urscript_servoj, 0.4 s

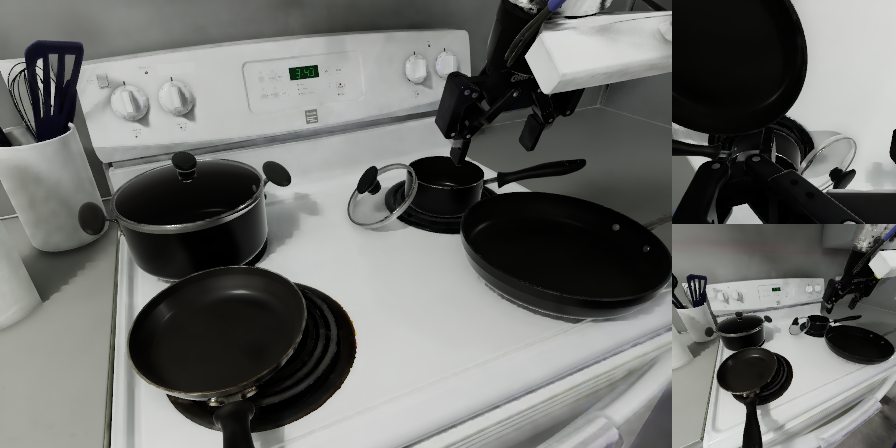R joints -1 -16 28 -132 -10 130 45, 483 204 213, 29 -14 -95, 25 97 -7, 83. Camera 182 568 398, 75 -40 -53, -49 -87 -2
servoj([-0.0096, -0.2859, 0.4808, -2.2999, -0.1724, 2.2621, 0.7918])
rq_move(16)

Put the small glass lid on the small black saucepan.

servoj([-0.0814, 0.0490, 0.5859, -2.0287, -0.5250, 2.1876, 1.2747])
rq_move(19)
